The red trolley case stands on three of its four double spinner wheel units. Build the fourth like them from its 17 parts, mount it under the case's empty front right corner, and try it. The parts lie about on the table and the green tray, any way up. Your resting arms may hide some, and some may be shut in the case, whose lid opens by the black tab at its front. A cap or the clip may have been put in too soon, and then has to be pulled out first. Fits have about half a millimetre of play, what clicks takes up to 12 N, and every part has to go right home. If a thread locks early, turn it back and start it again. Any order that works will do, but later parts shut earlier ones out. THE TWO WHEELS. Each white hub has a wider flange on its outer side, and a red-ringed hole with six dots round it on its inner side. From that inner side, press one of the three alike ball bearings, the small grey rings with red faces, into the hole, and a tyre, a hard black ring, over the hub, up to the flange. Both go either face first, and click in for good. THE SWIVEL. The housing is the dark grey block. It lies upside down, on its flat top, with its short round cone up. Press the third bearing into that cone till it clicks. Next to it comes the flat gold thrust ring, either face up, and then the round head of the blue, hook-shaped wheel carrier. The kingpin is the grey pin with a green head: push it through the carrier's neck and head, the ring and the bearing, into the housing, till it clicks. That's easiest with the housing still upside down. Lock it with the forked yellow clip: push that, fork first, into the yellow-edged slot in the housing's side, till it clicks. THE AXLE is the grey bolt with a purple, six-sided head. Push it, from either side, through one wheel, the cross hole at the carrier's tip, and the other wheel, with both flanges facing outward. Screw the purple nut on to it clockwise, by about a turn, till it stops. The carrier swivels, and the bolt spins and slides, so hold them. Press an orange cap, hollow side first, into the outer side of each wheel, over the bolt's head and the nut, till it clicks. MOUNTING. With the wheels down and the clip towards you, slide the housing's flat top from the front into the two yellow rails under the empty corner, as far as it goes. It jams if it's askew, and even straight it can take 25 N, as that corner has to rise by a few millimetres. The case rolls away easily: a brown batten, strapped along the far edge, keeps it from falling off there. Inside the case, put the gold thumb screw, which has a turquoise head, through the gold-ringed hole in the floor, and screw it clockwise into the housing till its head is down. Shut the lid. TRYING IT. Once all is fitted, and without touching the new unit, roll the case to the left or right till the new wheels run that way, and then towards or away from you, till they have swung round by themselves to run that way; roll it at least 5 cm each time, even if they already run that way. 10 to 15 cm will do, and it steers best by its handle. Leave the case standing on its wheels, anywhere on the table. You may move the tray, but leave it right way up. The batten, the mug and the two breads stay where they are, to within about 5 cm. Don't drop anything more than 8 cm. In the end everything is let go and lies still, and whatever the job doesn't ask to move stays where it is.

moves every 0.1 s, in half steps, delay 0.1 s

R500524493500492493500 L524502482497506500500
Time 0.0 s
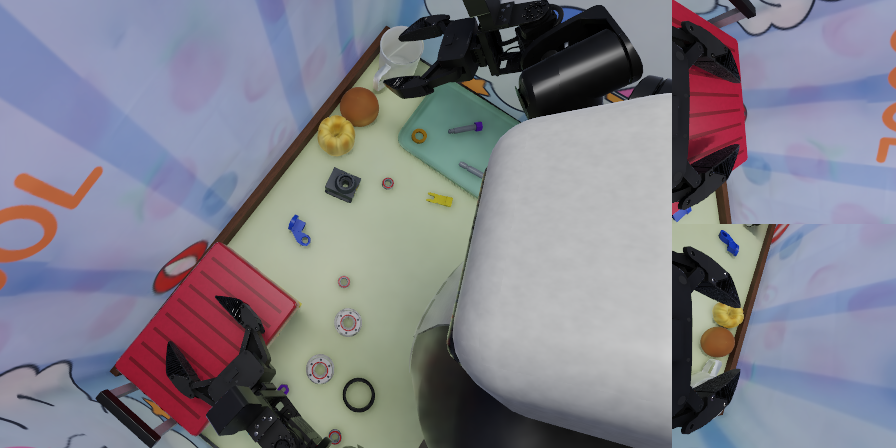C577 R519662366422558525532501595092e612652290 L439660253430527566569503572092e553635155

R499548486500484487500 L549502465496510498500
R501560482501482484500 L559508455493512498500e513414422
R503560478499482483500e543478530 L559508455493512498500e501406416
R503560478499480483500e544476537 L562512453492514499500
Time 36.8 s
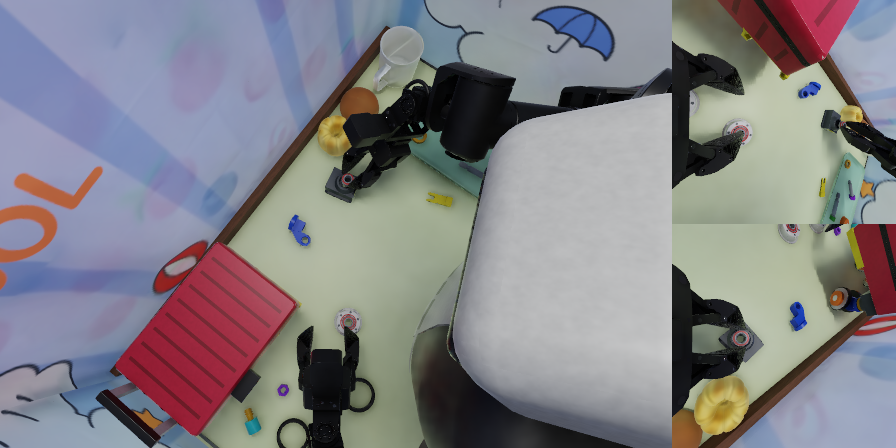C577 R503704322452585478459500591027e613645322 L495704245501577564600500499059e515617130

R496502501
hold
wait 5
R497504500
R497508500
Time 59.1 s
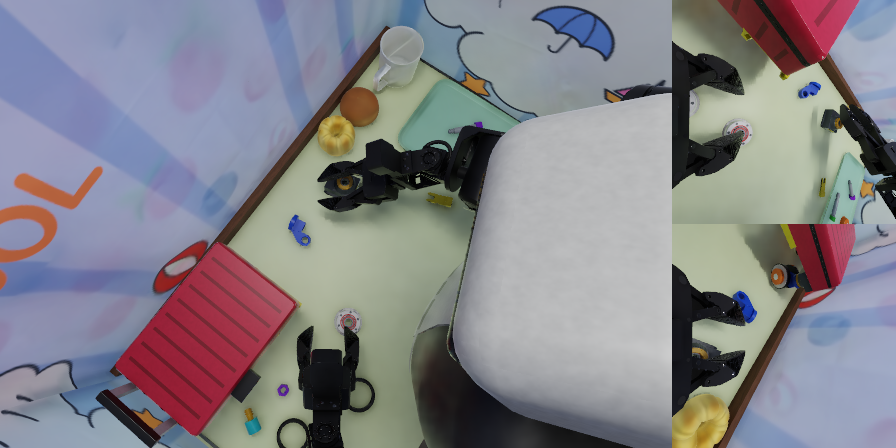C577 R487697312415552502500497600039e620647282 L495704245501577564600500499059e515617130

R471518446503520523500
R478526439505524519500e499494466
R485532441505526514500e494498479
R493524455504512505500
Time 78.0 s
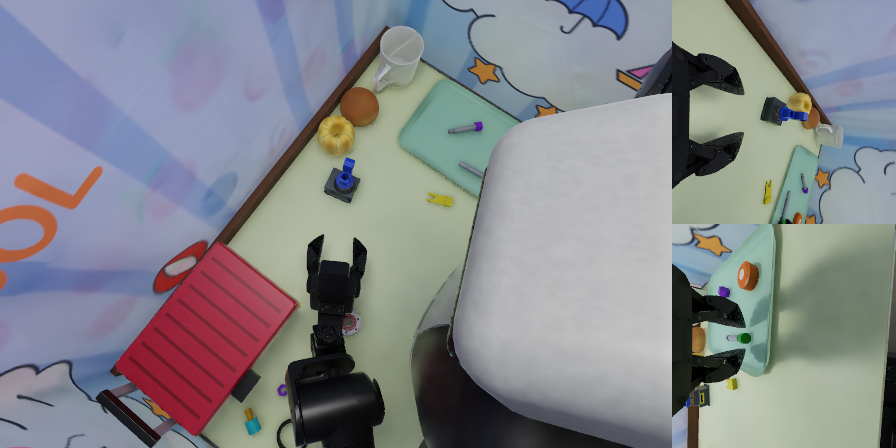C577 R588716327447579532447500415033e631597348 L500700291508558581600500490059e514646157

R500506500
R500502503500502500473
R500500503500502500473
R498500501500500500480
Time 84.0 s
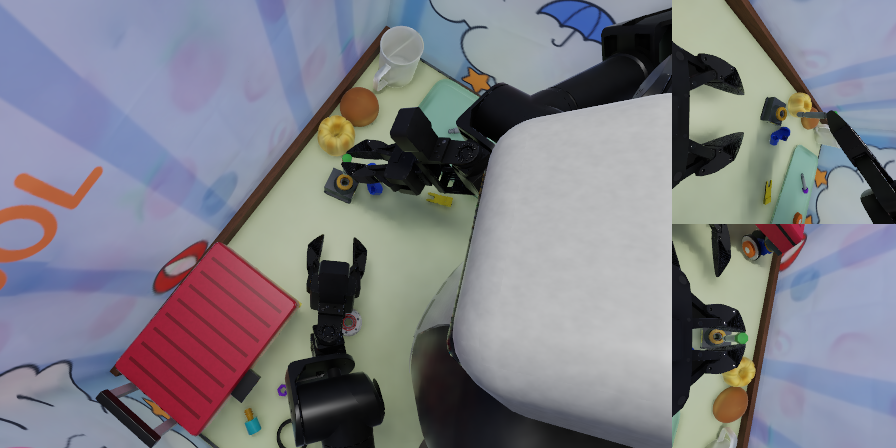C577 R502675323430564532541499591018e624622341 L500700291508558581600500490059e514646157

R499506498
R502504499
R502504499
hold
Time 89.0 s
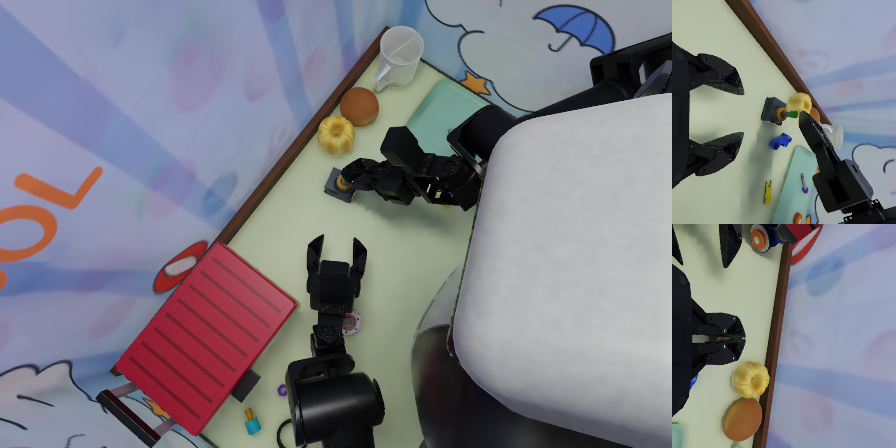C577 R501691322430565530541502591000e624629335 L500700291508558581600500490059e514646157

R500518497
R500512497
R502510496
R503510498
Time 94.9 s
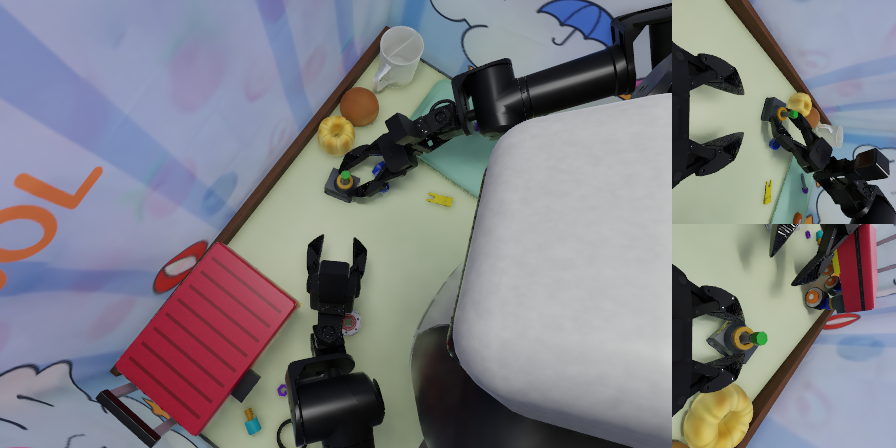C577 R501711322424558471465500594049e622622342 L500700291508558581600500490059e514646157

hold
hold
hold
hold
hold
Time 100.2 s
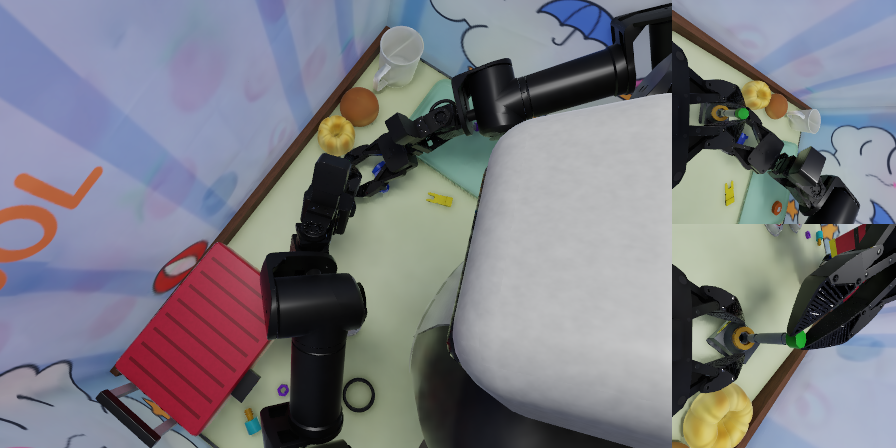C577 R501711322424558471465500594049e622622342 L504682323524560576595500470017e495654193

R500500500500500500513 L495502441500490500490
R500500500500500500511 L492508428500488500490
R508486501498502501500 L488510429500486500490
R517474502500504503500 L491512426500486500490
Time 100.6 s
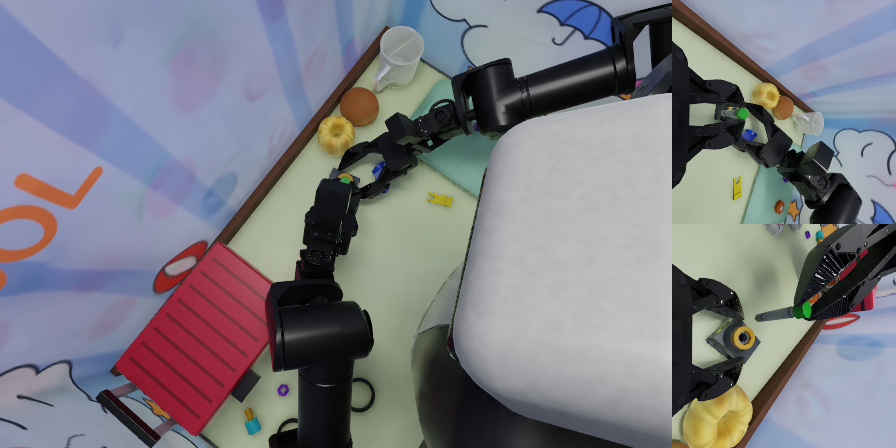C577 R501709322423557472466500594061e622621343 L503683311518560578597500477017e499653183

R522470503500504500500 L492514423500486500490
R516484498 L495510451498492501490
R510492497500510503500 L494510452497492500490
R511496494499520506500 L489508440500488500490
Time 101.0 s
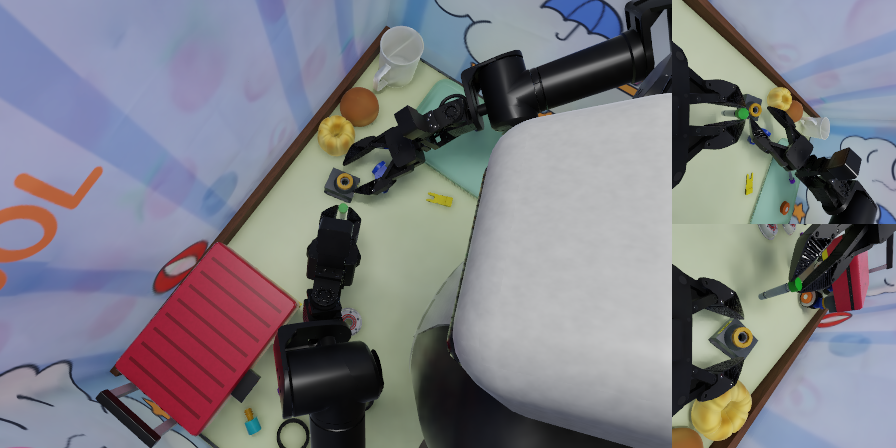C577 R504705323421556475469499595061e625616344 L502685301513560579599500483017e505651170

R517498487498524504500 L492514423500486500490
R511500489498514501500 L497512450497492500490
R510502487498518504478 L499506478
R508498491500530507478
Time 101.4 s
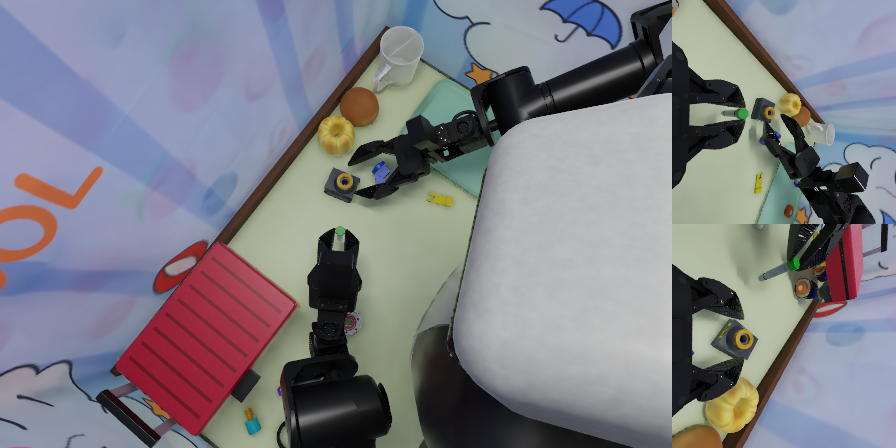C577 R505704323416553487483498598059e628616342 L501687291508561579599500490017e510647160

R517502479498534507483
R516502478496534508494
R515504481496534508500
R515502481498534507500e526538429
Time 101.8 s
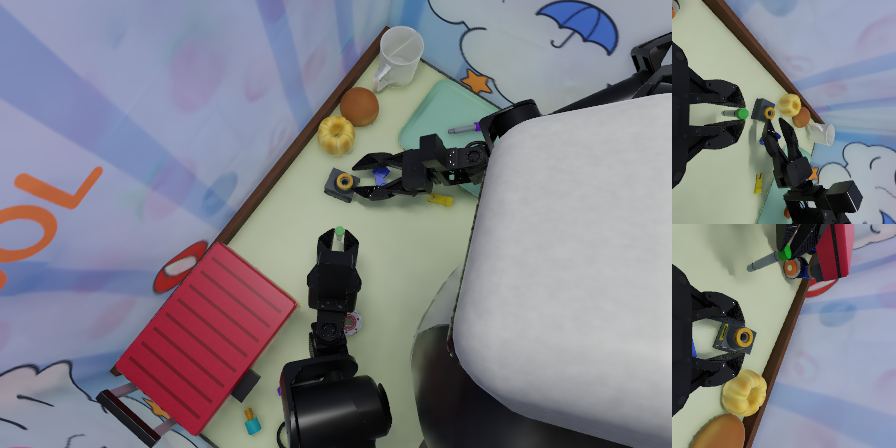C577 R507703322412547511511497599040e632622332 L500686291508561579600500490017e510647160

R518502484500534507500e523540422
R520502487500536507500
R523506490502536506500
R524508489502536506500
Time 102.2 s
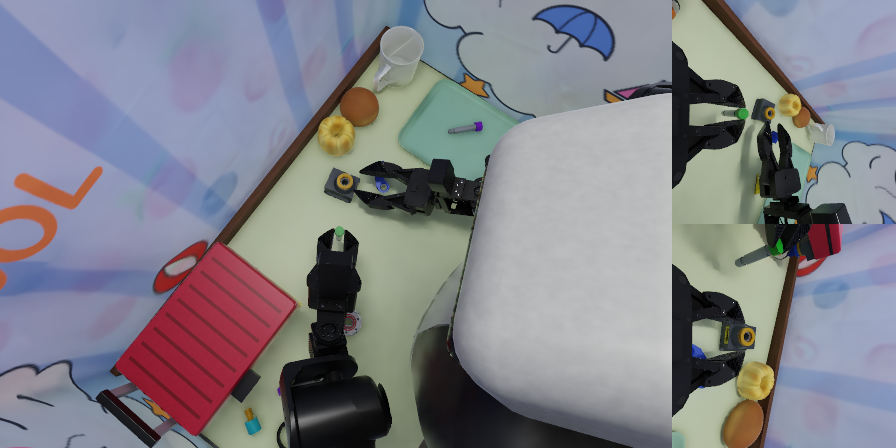C577 R510702321416541535536496593040e636629318 L500686291508561579600500490017e510647160

R531510491505536504500
R537514492507534502500
R538514496508530501500
R536516498509526498500
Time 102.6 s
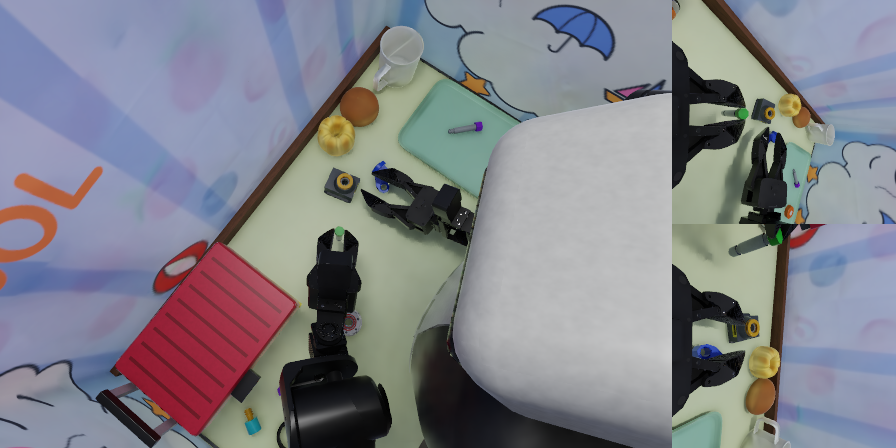C577 R516703321426535557558493581040e636635304 L500686291508561579600500490017e510647160

R529512498508520497500e497512447
R516508495503510498500
R517508499503510498500
R518506504504512499500
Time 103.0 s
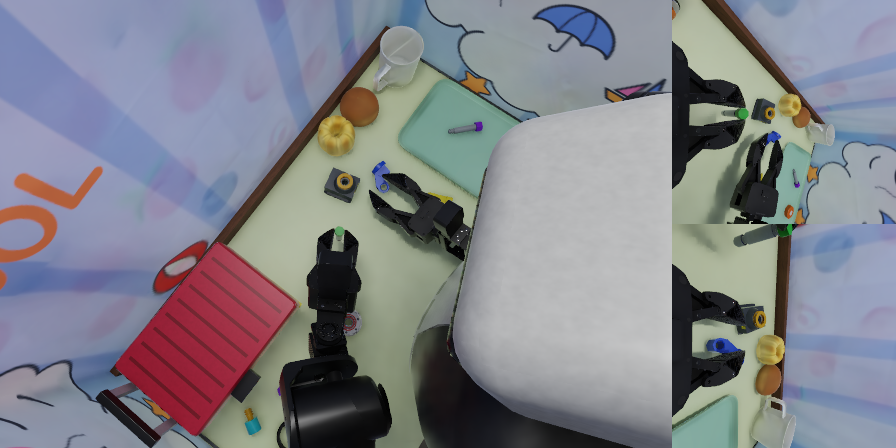C577 R520704322433533566567488574040e635637296 L500686291508561579600500490017e510647160

R516508498504510499500
R513508497503508498500
R513506497502508499500
R512504499503508500500
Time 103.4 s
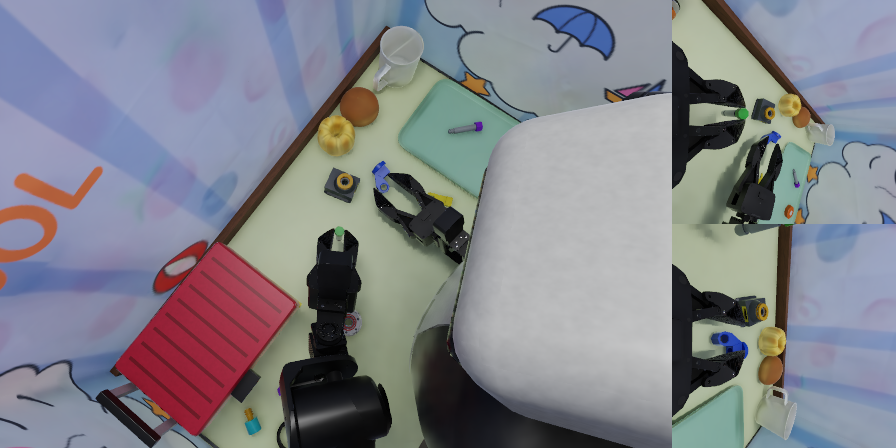C577 R523705322437532571571486569040e634638293 L500686291508561579600500490017e510647160

R513506497504508499500
R509506496
R502504496
hold
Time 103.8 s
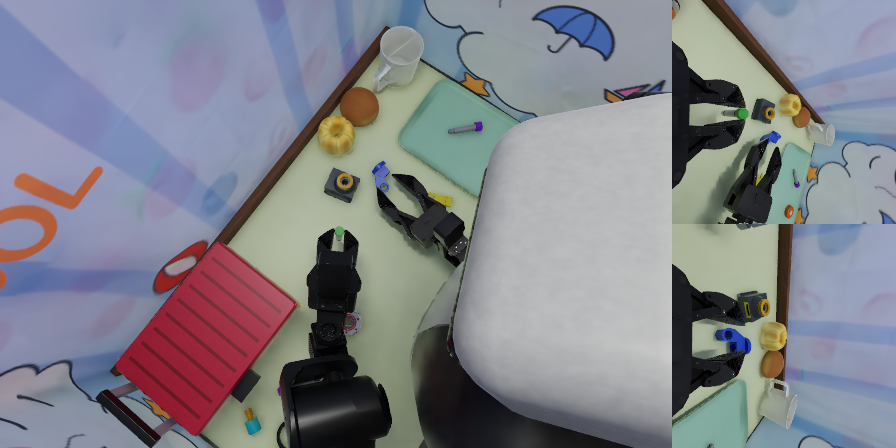C577 R525706322440530574574485566040e633639290 L500686291508561579600500490017e510647160

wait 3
R499516498
R498528501503498500500
R498528501
R498524501
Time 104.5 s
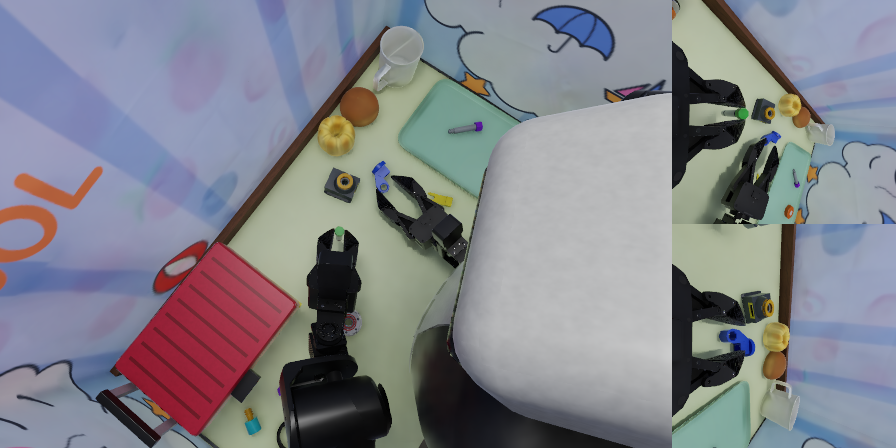C577 R525710323440529574574484566040e631641290 L500686291508561579600500490017e510647160

R497520500
R500518500
R500514500
R499512498
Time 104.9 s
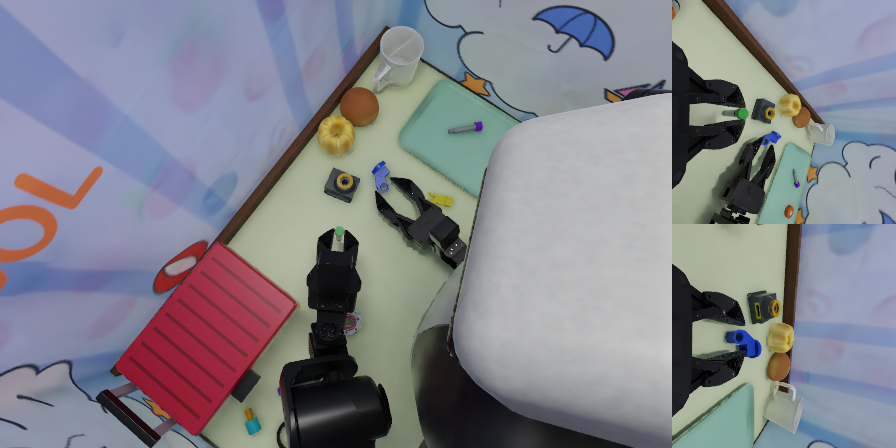C577 R525713323440529574574484566040e629642289 L500686291508561579600500490017e510647160

R499512498
R499512498
R500512500
R500510500
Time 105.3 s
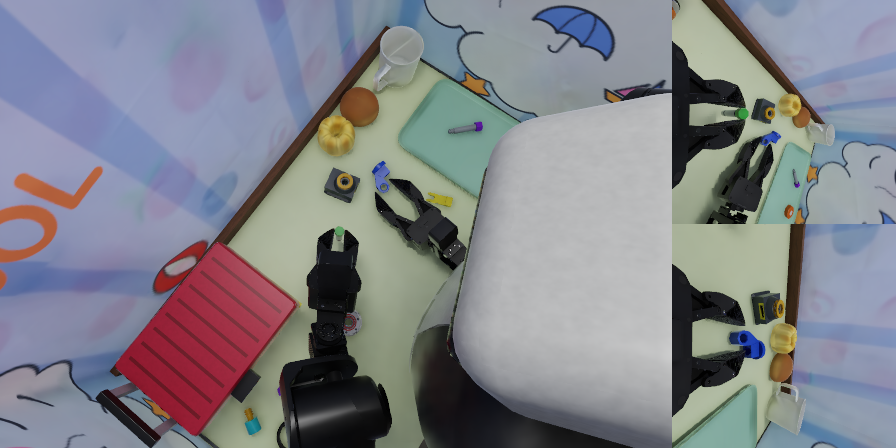C577 R524715323440529574574484566040e628643289 L500686291508561579600500490017e510647160

R500506500500498500472
R499502498500498500472
R500502500500500500478
R500502500500500500487
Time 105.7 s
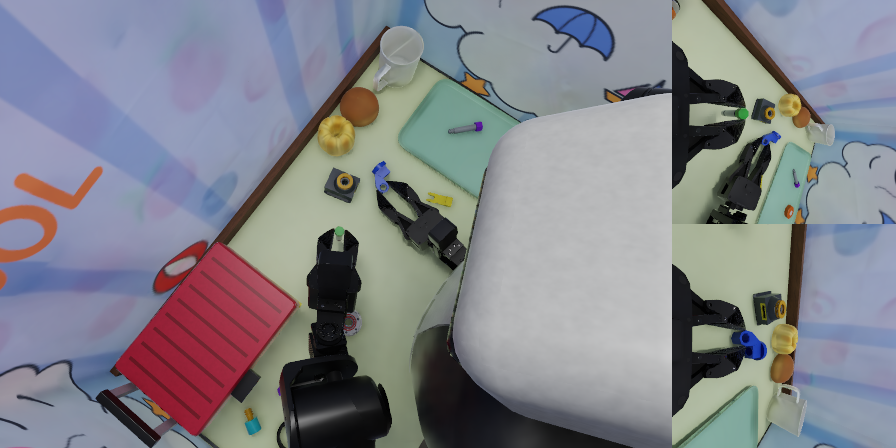C577 R524716323439529574573484566025e628643289 L500686291508561579600500490017e510647160

R500502500500500500487
R502502499500500500487
hold
hold
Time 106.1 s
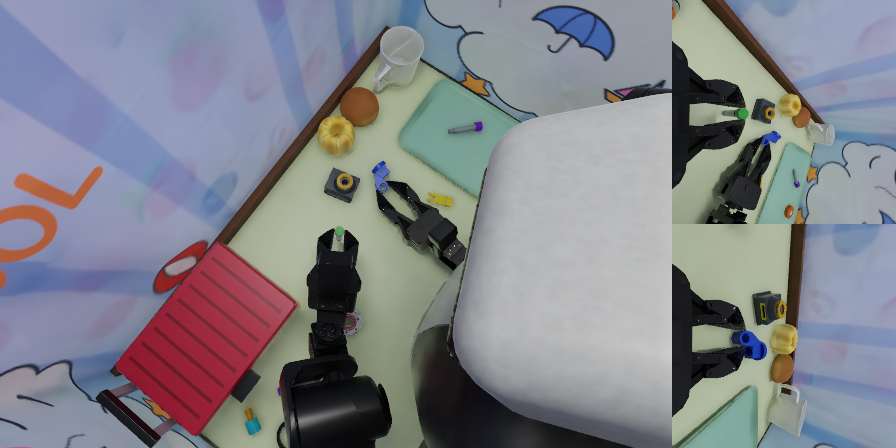C577 R524716323439528574573484566025e629642290 L500686291508561579600500490017e510647160

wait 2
R499466506489500496490
R497432512480500493490
R490426520472502496490
R487446525466502496490
R486454528464502492490
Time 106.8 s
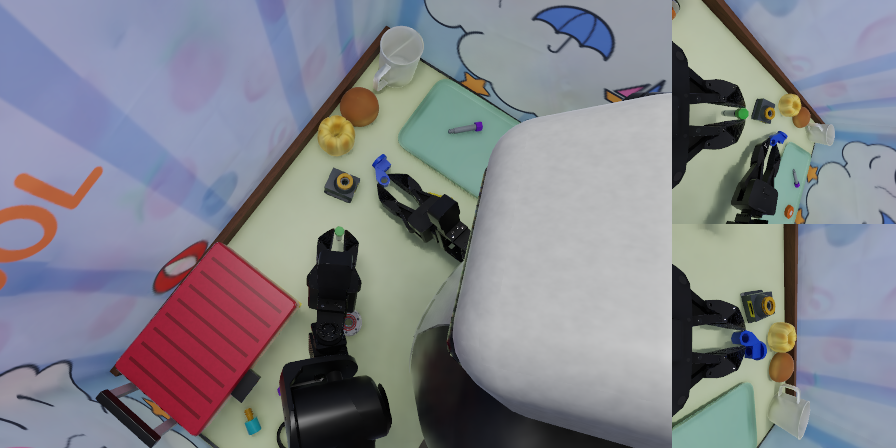C577 R524707325443548567573493568025e636636295 L500686291508561579600500490017e510647160

R486452531466502491490e519478528
R483452531467504493490e508486524
R486454534465506494490
R481454535467504493490
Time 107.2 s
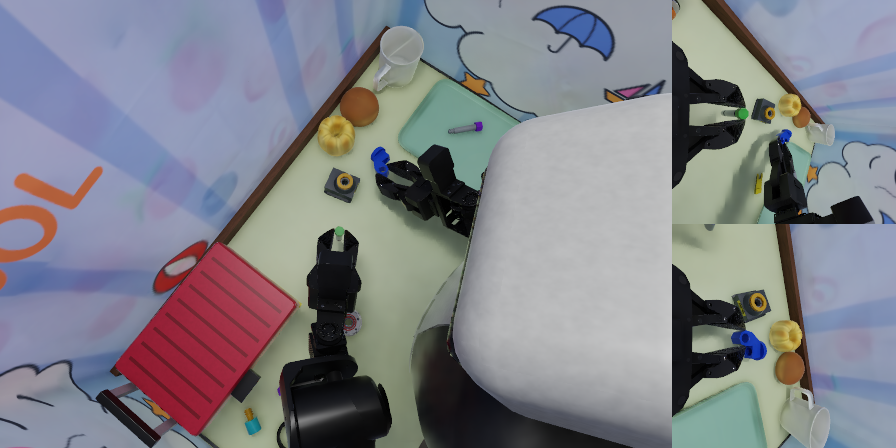C577 R523702328450570550574505567025e638634302 L500686291508561579600500490017e510647160

R478452537470506493490
R476454534470508493490
R473458531470510493490
R469462526471510492490
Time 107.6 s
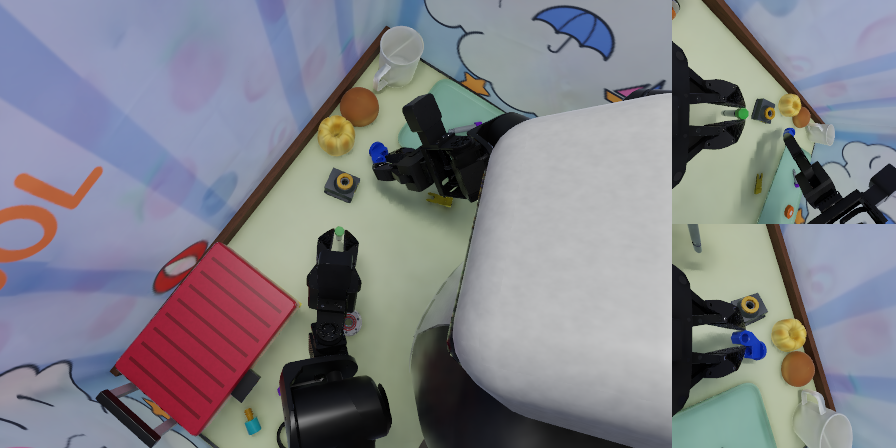C577 R521697331457583534577514562025e632637309 L500686291508561579600500490017e510647160

R469470522471512489490
R467474516470514488490e422532547
R466478508470514488490
R464482500472516486490
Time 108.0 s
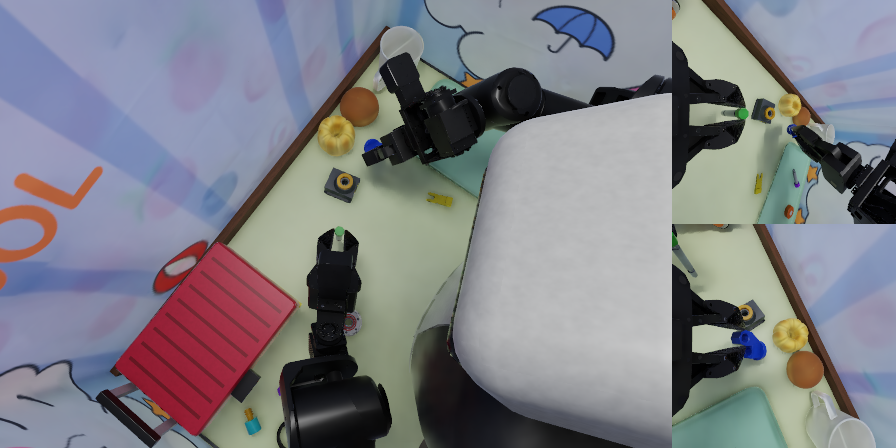C577 R516692332470594514585520549025e618641322 L500686291508561579600500490017e510647160

R464486495471516485490e448452623
R468490492474514482490e447432631
R468492492475514481490
R467492483475516481490
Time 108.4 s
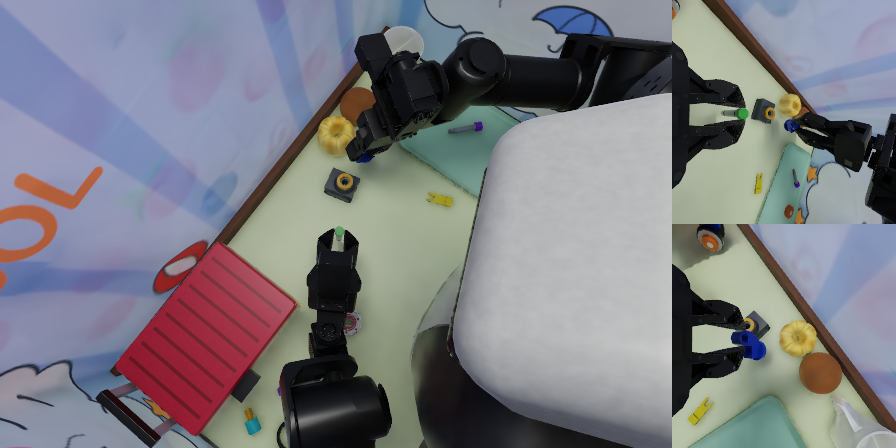C577 R510691330481598498592519535025e607636338 L500686291508561579600500490017e510647160

R465494484475518481490e429458562
R465494484475516481490
R463494485475516481490
R465492484477518483490e438476527
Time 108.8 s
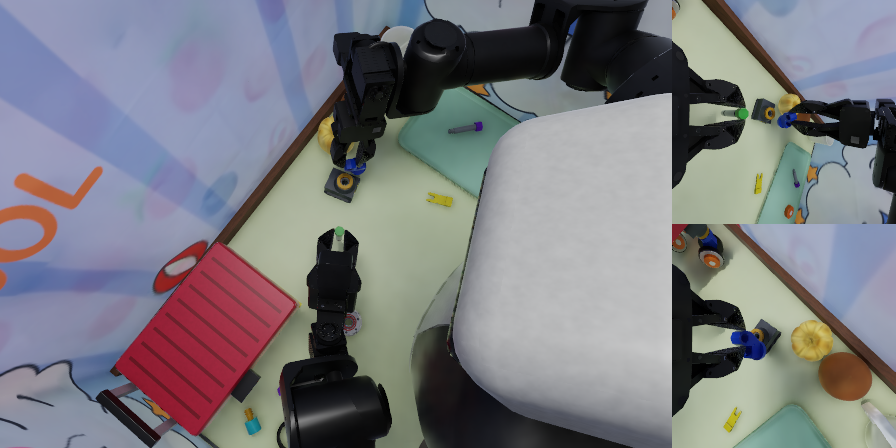C577 R503690325496597477598509518025e593629349 L500686291508561579600500490017e510647160

R469494489482516486490
R476496491484510489490
R484504492490506493490e473486511
R490508500495504496490e484480515
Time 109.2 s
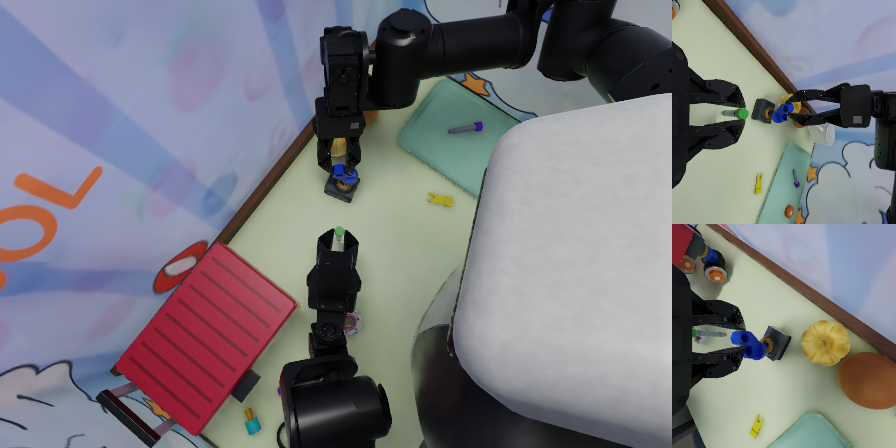C577 R499690322501594466600502509025e585627352 L500686291508561579600500490017e510647160

R496510501
R496510501499502498490
R496508498498504497490
R493508498e490488507
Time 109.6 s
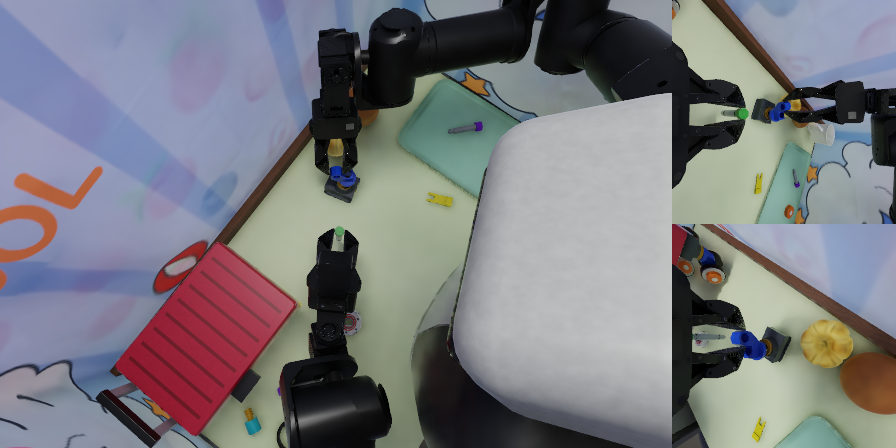C577 R498692322502593464600500507025e582625353 L500686291508561579600500490017e510647160

R496506498e491484512
R500502503
R500502503
hold
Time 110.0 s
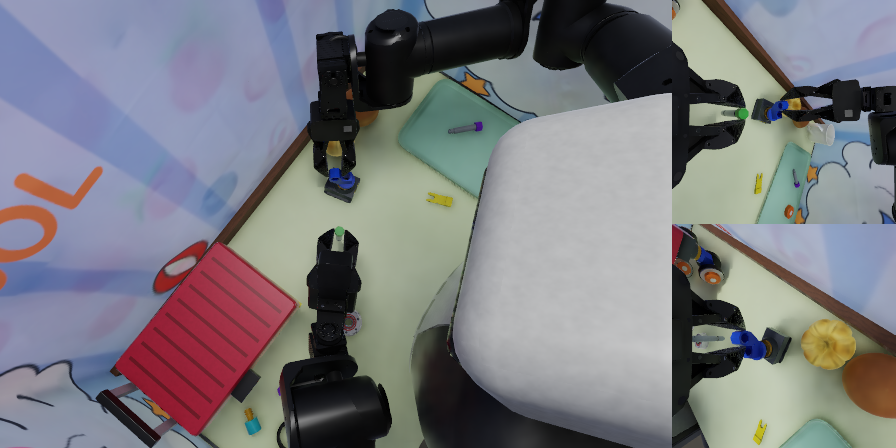C577 R497694321503593463600500507025e581624354 L500686291508561579600500490017e510647160

hold
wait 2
R497500502500500503490
R496502505502500506490
R499504506
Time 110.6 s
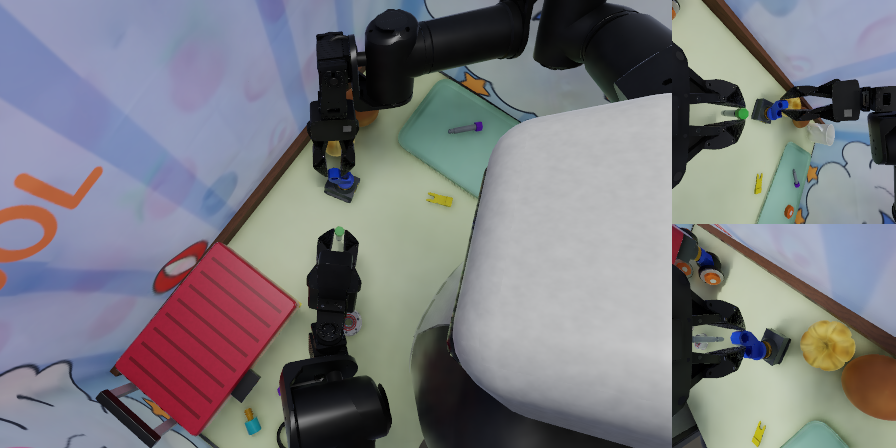C577 R497694322501593464600502506025e582623354 L500686291508561579600500490017e510647160

R500504500
R499504498
R500506497e498490507
R502506499e498488507
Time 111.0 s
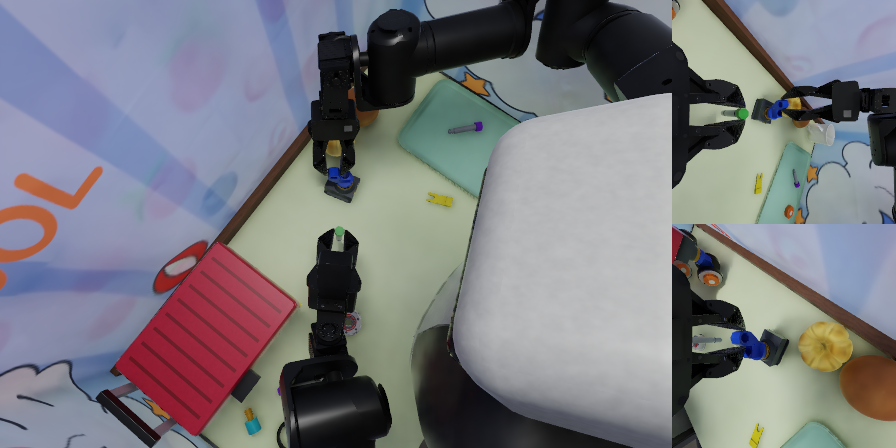C577 R497695322500593464600503506025e582623354 L500686291508561579600500490017e510647160

R502504503
hold
hold
hold
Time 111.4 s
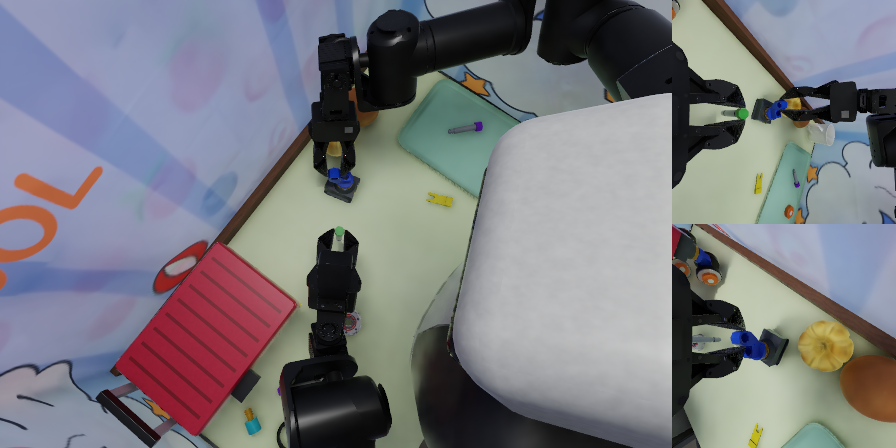C577 R497695322500593464600502506025e582622355 L500686291508561579600500490017e510647160

hold
R500502500
R501504502
R501504502500500500514
R500502500500500500509
R500502500502500499507
hold
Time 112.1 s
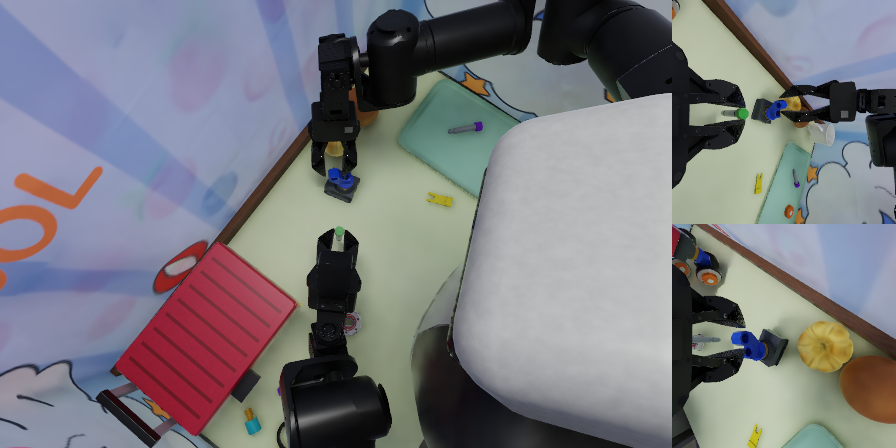C577 R497695322500593464600502506033e582622355 L500686291508561579600500490017e510647160

hold
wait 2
R502472499498496504500
R504444499496492508500
R510454503496482518500
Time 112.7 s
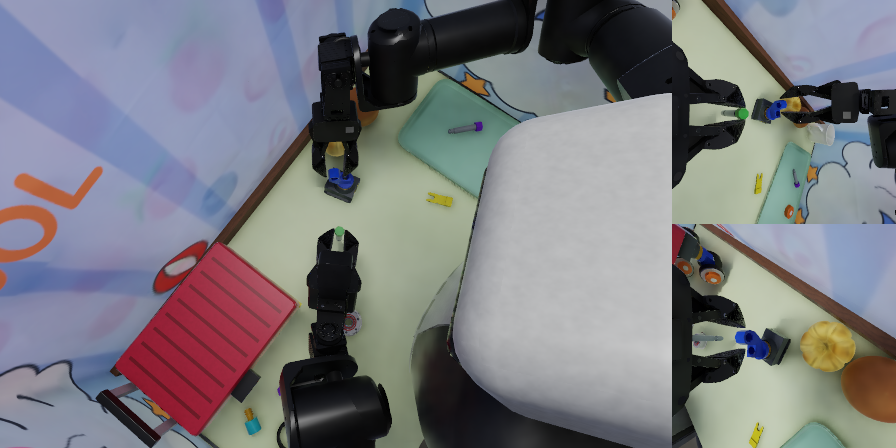C577 R498691321499593463599505510033e584621356 L500686291508561579600500490017e510647160

R514478502495474524500
R523496500494472522466
R521498501493474523466
R521500501491474522475
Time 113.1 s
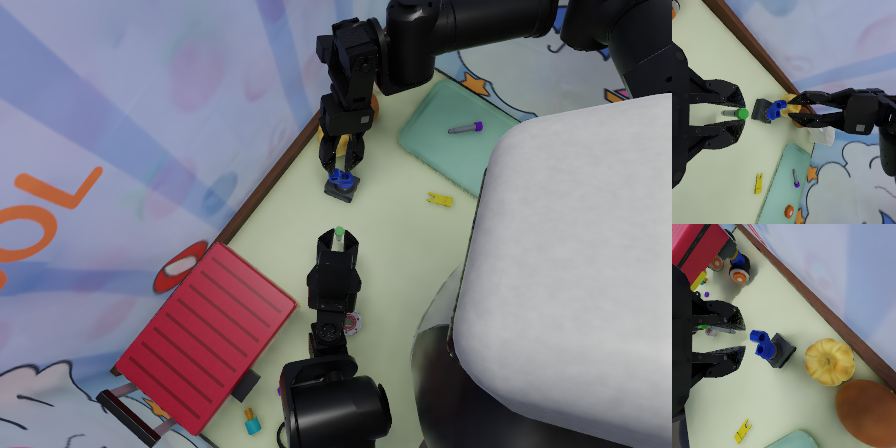C577 R500687320490590458593524529005e590617358 L500686291508561579600500490017e510647160

R522502503493474520494
R520502503494474522500
R519502505494474522500
R518500504494474522500
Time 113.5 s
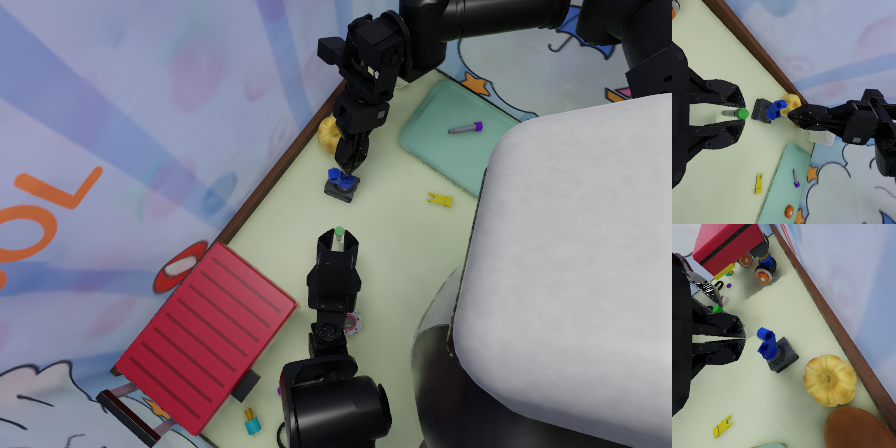C577 R504687319485586451579540546000e594615358 L500686291508561579600500490017e510647160

R516500505495474524500
R518502507497474525500
R518502507499474526500
R516502508501474524500
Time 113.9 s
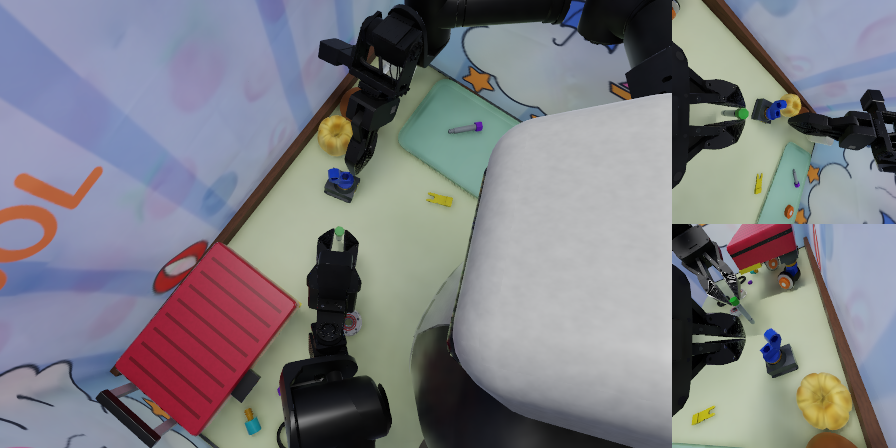C577 R508686319480581445559554560000e595615358 L500686291508561579600500490017e510647160

R513500507502474526500e504514492
R509500508505476526500e508514491
R509500506505478526500
R509500506506476528500
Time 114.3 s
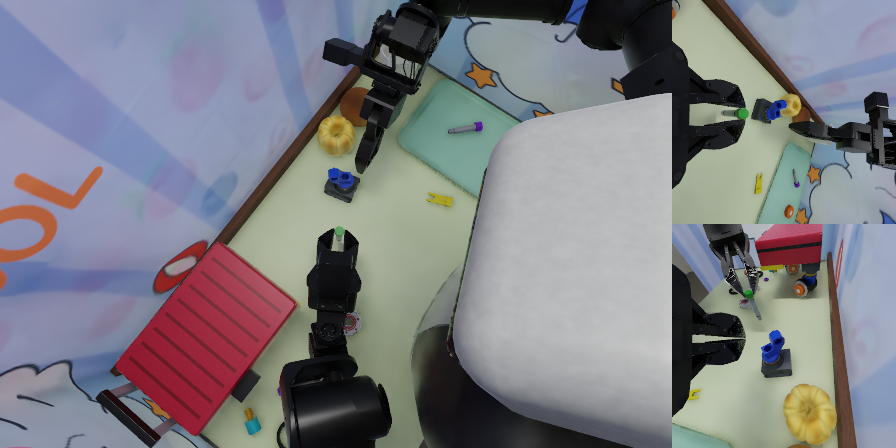C577 R511687321476579444536561571000e596617357 L500686291508561579600500490017e510647160

R508500507509476528500
R506498508510478530500e535490496
R506498508510480530500e545474503
R513502510514482525500 L509486526501504502490
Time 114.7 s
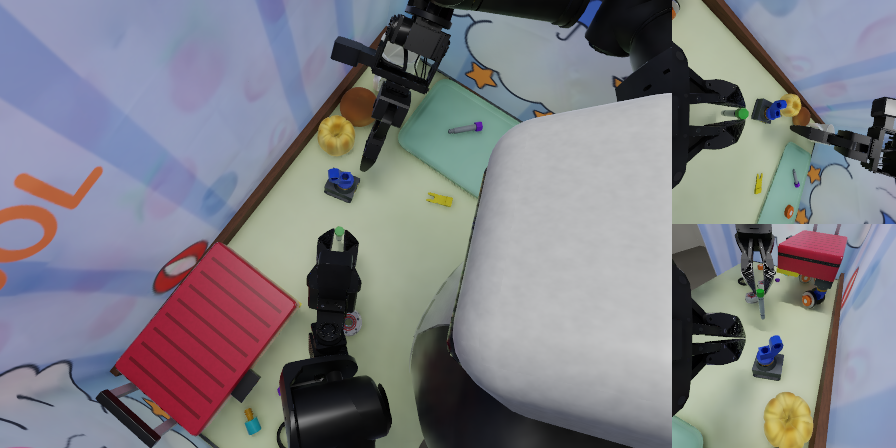C577 R512687323468577445510561579000e602616356 L500686291508561579600500490017e509648162

R511504504513484520500 L521474550501508502490
R510504503511486517500 L523464560503510500490
R509504506512488519500 L523464560503510500490
R510504507513488520500 L521464564503510500490
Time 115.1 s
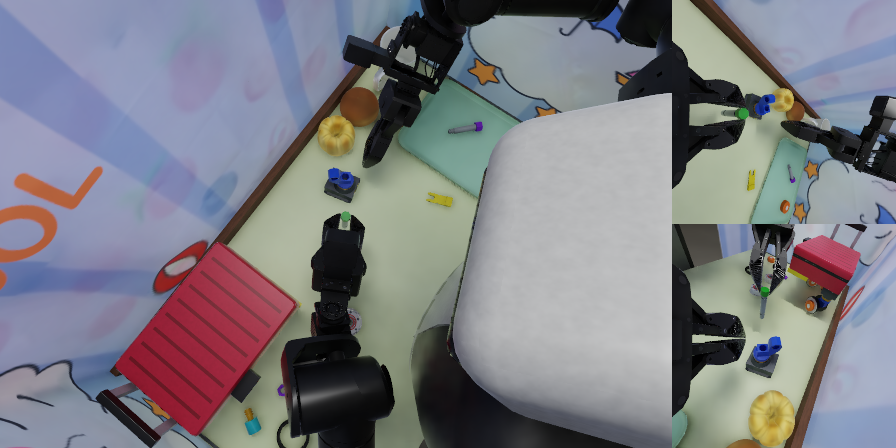C577 R512687324463577448495555584000e609612356 L504682299512561578599500485017e506651170

R512506503511488517500 L522464561503510500490
R512508503511488517500 L517466562501510502490
R510506507512486519500 L515468566501510502490
R514508505509488516500 L512470561503508500490
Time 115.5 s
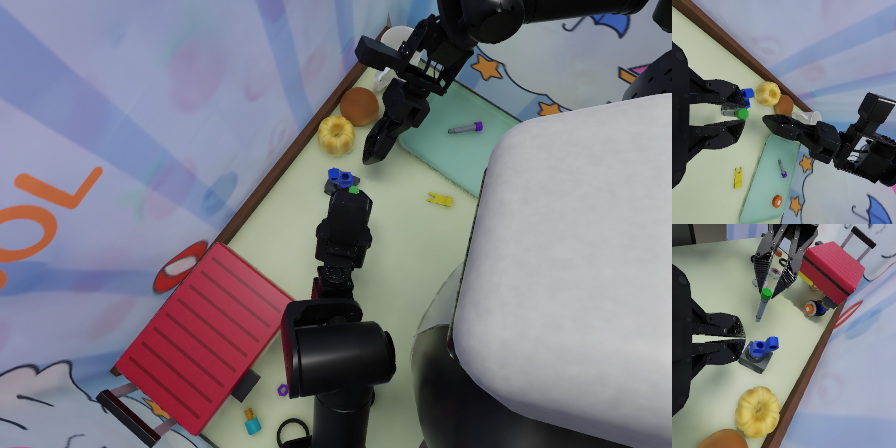C577 R513688326455575451478544587000e616604356 L508675312517561578598501478017e500655186

R511508504511488517500 L496484551
R512508506512488519500 L482494542
R514508505509490516500 L477498535
R513508500505494506500 L486496521
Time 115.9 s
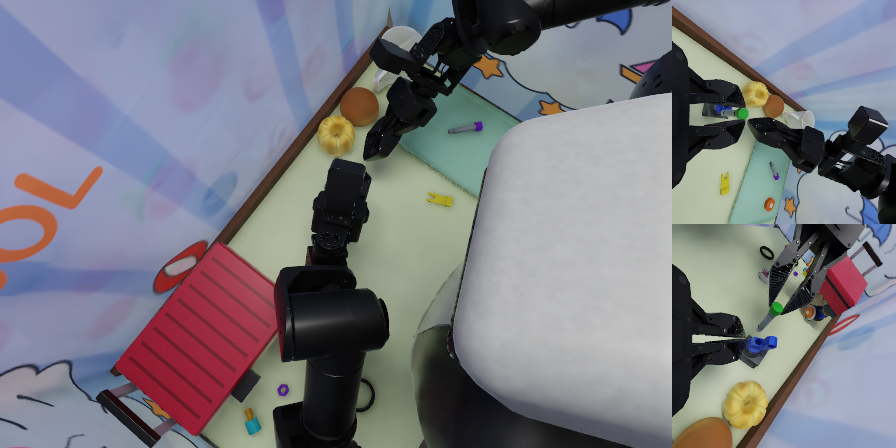C577 R513688328448571453466533588000e619597356 L505674320518560578597501476017e497655196

R511508501507494510500 L491506514e482494506
R506504505509490516500 L493512513e481494502
R514510505510490513500 L484516509
R508510504506494508500 L493512508
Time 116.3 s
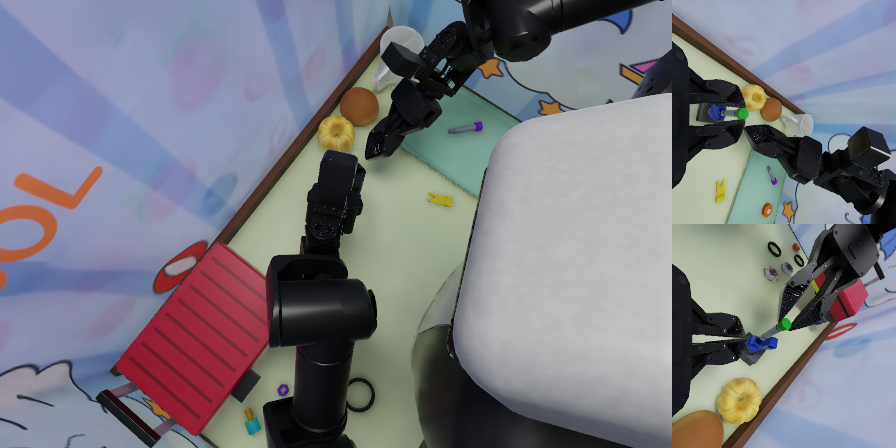C577 R514688329444569454458523587000e621593356 L504675323518560578597501476017e494654197

R509510506509492511500 L498506504
R507506510513488520500 L501504502
R512510509511490517500
R513512507509490516500
